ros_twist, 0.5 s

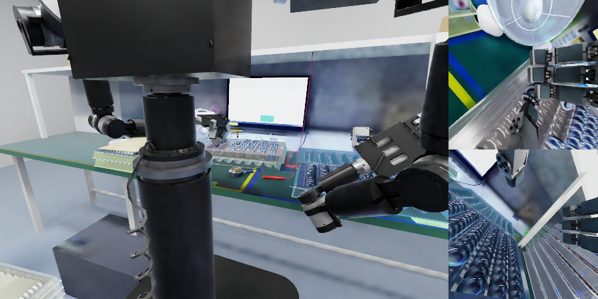R 344 -467 205, 94 -1 -35, 1 100 0, 114, tips -112 -40 144, -162 -174 131, -137 -196 130, -109 -214 123. L 606 199 71, 4 14 -99, 100 4 5, 7, tips -111 72 126, -93 92 115, -61 99 114, -41 119 109. Camera -409 -269 353, 88 38 -28, 39 -92 -1

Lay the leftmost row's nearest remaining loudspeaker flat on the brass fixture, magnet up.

right_twist: {linear: {x: 0.000, y: 0.000, z: 0.000}, angular: {x: 0.00, y: 0.00, z: 0.00}}
right_gripper: {position: 0.114}
right_thumb: {thumb_x: 0.000, thumb_y: 0.000, thumb_z: 0.000}
right_index: {index_x: 0.000, index_y: 0.000, index_z: 0.000}
right_middle: {middle_x: 0.000, middle_y: 0.000, middle_z: 0.000}
right_ring: {ring_x: 0.000, ring_y: 0.000, ring_z: 0.000}
left_twist: {linear: {x: -0.004, y: 0.001, z: 0.058}, angular: {x: 0.00, y: 0.00, z: 0.00}}
left_gripper: {position: 0.006}
left_thumb: {thumb_x: 0.000, thumb_y: 0.000, thumb_z: 0.000}
left_index: {index_x: 0.002, index_y: -0.002, index_z: -0.001}
left_middle: {middle_x: 0.000, middle_y: 0.000, middle_z: 0.000}
left_ring: {ring_x: 0.000, ring_y: 0.000, ring_z: 0.000}
